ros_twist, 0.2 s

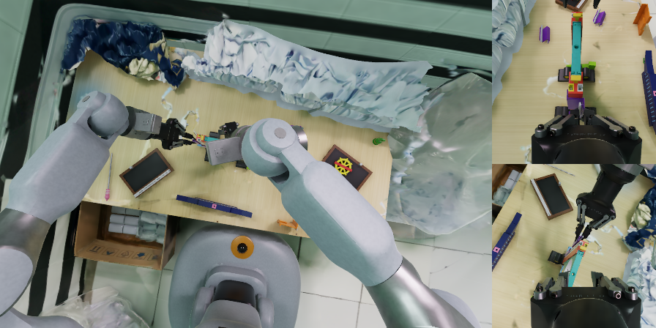R 569 105 305, 12 39 -91, 92 30 25, 36. L 570 207 185, 0 -51 -86, -100 3 -2, 8. Camera 473 15 987, 6 2 -100, 15 -99 -1

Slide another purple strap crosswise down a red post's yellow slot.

right_twist: {linear: {x: 0.000, y: 0.000, z: 0.000}, angular: {x: 0.00, y: 0.00, z: 0.00}}
right_gripper: {position: 0.035}
left_twist: {linear: {x: 0.000, y: 0.001, z: -0.014}, angular: {x: -0.03, y: 0.00, z: 0.01}}
left_gripper: {position: 0.001}
